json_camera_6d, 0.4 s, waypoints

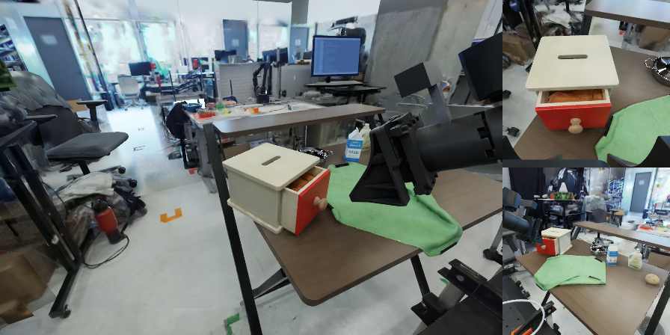R 183 37 327, -58 20 79, 72 -34 61, 52. Camera 292, -3 -89 -45
{"arm": {"position": [0.183, 0.037, 0.327], "rotation": [-0.387, -0.921, -0.053, 0.716, -0.336, 0.611], "gripper": 0.052}}

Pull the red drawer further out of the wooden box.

{"arm": {"position": [0.166, 0.058, 0.341], "rotation": [-0.420, -0.906, -0.062, 0.672, -0.356, 0.649], "gripper": 0.052}}
